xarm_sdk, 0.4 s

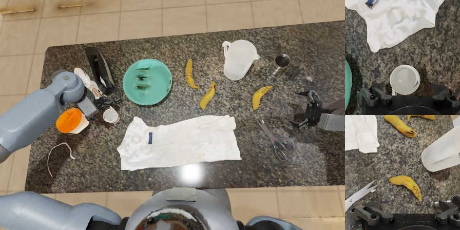R 412 -416 202, 49 28 -82, 87 -14 47, 103. L 425 363 125, 0 0 -100, -64 77 0, 88. Camera 156 -35 1020, 27 9 -96, 1 -100 -10
right.set_servo_cartesian([412.5, -416.2, 201.8, 150.3, -18.4, 90.8])
right.set_gripper_position(850)
left.set_servo_cartesian([425.5, 363.0, 125.3, -180.0, -0.3, -140.4])
left.set_gripper_position(723)

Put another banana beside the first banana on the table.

right.set_servo_cartesian([475.6, -382.6, 163.1, 160.8, 4.9, 122.3])
left.set_servo_cartesian([425.7, 363.2, 125.5, -180.0, -0.2, -140.4])
left.set_gripper_position(729)
